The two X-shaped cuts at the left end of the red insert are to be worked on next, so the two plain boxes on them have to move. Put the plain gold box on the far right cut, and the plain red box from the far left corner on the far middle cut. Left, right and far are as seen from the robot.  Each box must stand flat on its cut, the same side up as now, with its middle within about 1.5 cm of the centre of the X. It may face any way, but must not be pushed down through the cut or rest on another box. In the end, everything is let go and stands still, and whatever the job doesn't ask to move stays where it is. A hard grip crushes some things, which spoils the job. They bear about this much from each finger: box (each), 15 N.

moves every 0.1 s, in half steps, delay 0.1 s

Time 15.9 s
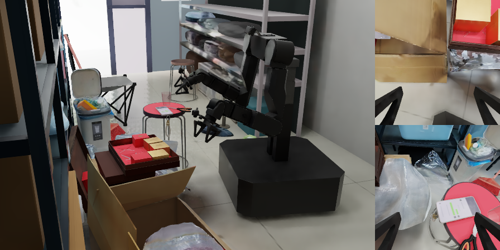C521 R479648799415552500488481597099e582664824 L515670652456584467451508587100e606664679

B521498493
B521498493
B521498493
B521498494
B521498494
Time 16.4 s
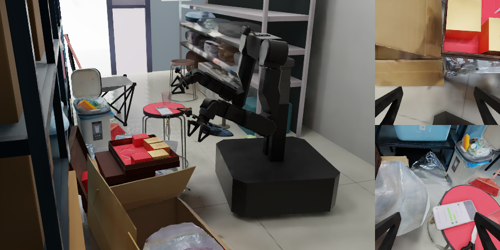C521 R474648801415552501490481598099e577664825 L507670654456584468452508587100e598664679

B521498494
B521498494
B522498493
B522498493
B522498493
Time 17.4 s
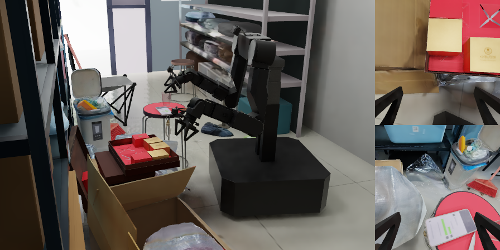C521 R463648805415552504493481598099e567664826 L491670657455584470455508589100e583664680

B521498493
B521498493
B521498493
B521498494
B521498494
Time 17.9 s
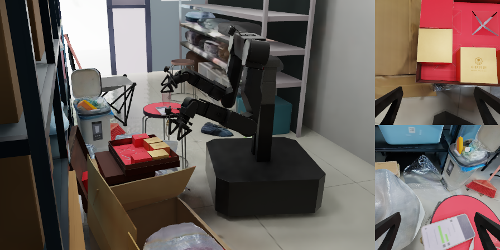C521 R457648808415552505494481598099e561664827 L483670659454584470456508590100e576664680

B522498494
B522499494
B522499493
B521499493
B521498493
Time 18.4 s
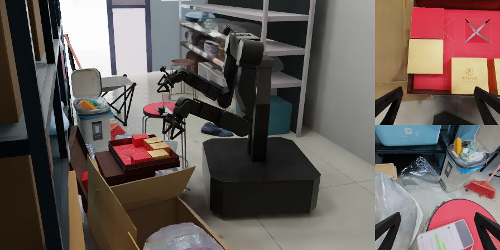C521 R452648810415552507496481598099e556664827 L475670661454584471458508590100e568664680

B521498494
B521498494
B521498494
B521498494
B516499495
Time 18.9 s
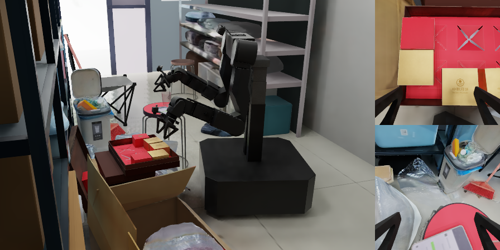C521 R446648813415552508497481598099e551664828 L467670663453584472459508591100e561664681

B511499497
B507499499
hold
hold
hold
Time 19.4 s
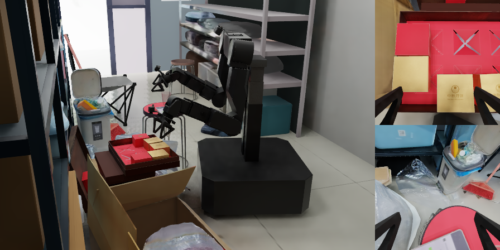C521 R443648814415552508498481598099e548664828 L464670664453584472460508591100e557664681

hold
L501506474502500496500
L500512448504500492500
L501520418503496486500
L499520420503494486500
L498518436504496490500
L500514460502496492500
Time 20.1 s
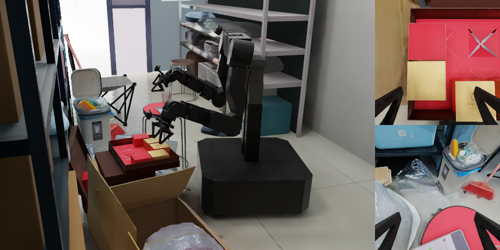C521 R443648814415552508498481598099e548664829 L464673653459588475460508591100e556662674

L501520470500496494500
L497522480
L503526478502498496500e505492478
L505524480502498494500e505490476
L505516482
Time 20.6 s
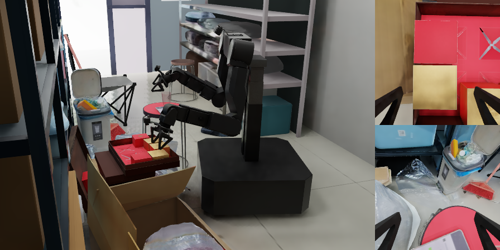C521 R443648814415552508498481598099e548664829 L464677647462589475458507591100e556660670

L502520496
L500522502
L502524502
L504526504
L506524502e508496488
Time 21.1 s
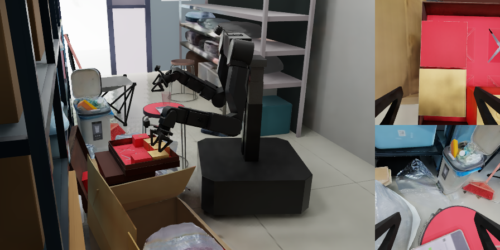C521 R443648814415552508498481598099e548664829 L463679644463589474457509590100e556659669

L506520504e508496488
L506512500
L504506496
L504506498
L504506498
L504506498
L504506500
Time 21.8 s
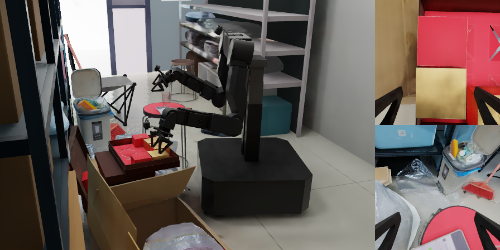C521 R443648814415552508498481598099e548664829 L464682645463590475458508590100e557659667

L502504500
hold
hold
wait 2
L500506502
L500512504502502500500
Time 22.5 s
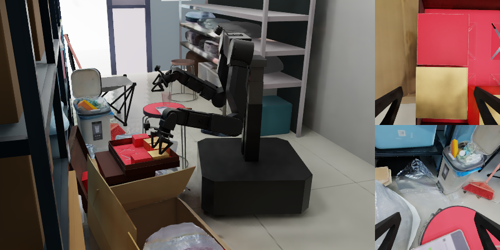C521 R443648814415552508498481598099e548664829 L464682645464590475458508590100e557659667

L500516506
L502516504
L500516504
L502518504e506498492
L502520504e506496490
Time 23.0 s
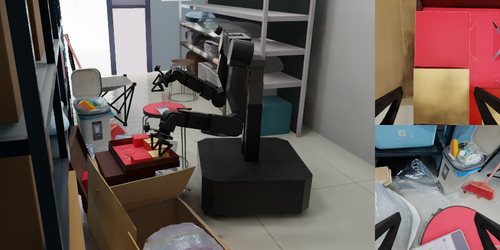C521 R443648814415552508498481598099e548664829 L463685645463590476459507591100e557659667

L504520500
L502512498
L502506502
hold
hold
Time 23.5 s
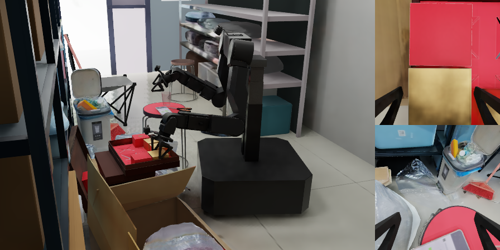C521 R443648814415552508498481598099e548664829 L464688646464590476459508591100e558659666

hold
L500504504500502500495
L500504504500502500495
L500504504500500500495
L500502502500500500495
L500502502500500500495
L500500502500500500495
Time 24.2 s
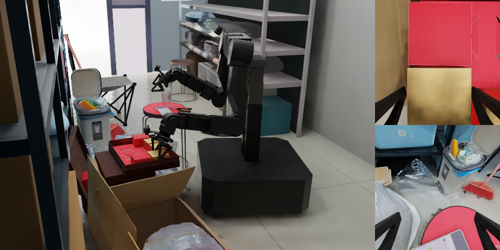C521 R443648814415552508498481598099e548664829 L464688646463590476459508591090e558659666

L500500502500500500495
L500500502500500500495
L500502502500500500495
L500500502500500500495
hold
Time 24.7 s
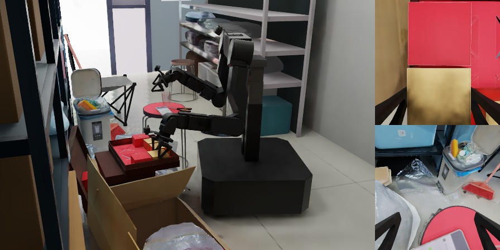C521 R443648814415552508498481598099e548664829 L464688646463590476460508591080e558659666

hold
L498488504
L498474506
L494448506
L488422506
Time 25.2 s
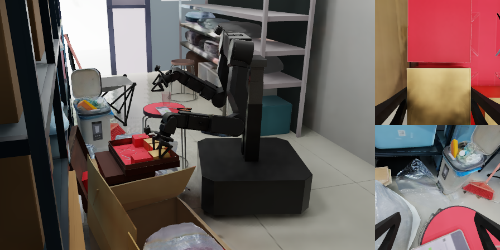C521 R443648814415552508498481598099e548664829 L465687647466591477459508591080e558658666

L480408511496502508500e475484473
L471404517496502510500e467480471
L459430530494504508500
L442454544496502506500
L438472556
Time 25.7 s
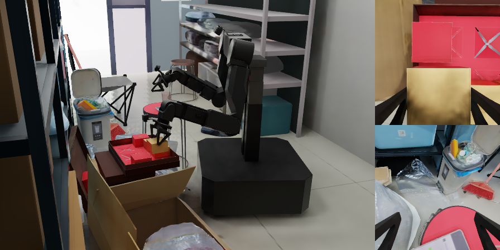C521 R443648814415552508498481598099e548664829 L461673652465590475459509591080e552656664

L438486560
L442496552
L444500552e444500538
L442500556
L442500554
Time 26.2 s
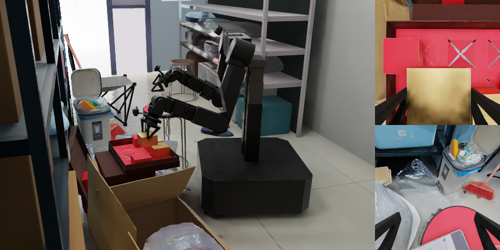C521 R443648814415552508498481598099e548664829 L448672665464590475459509591080e538656670

L442498550
L442498550
L442498552500502502500
L444500550
L444500550
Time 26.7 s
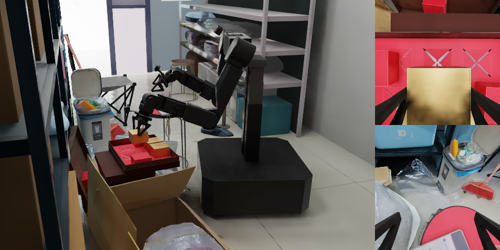C521 R443648814415552508498481598099e548664829 L435673678464590476460508591080e526654680

L442498550
L444496552
L444504552
L446514548
L448520548
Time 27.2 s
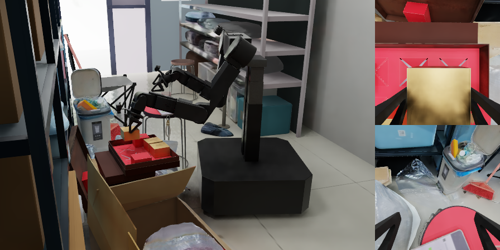C521 R443648814415552508498481598099e548664829 L423675691463590476460507591080e515650689

L461534534
L473544519
L490536506
L498532498
L492524498
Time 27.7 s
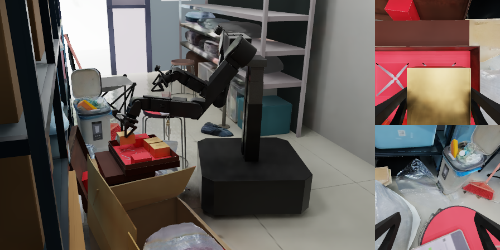C521 R443648814415552508498481598099e548664829 L417684697464590475461509592080e509647696

L496528498
L498526498
L498518496
L498510496
L498508498e494494490
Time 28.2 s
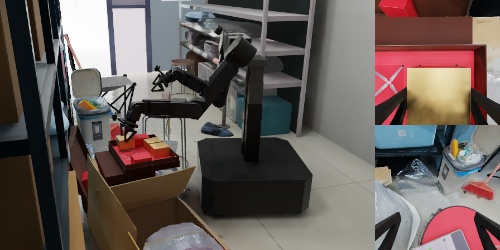C521 R443648814415552508498481598099e548664829 L416690697463590475461510592080e509648696

L496508498e494494490
L496510490
L497510484
L497508484
L496502488
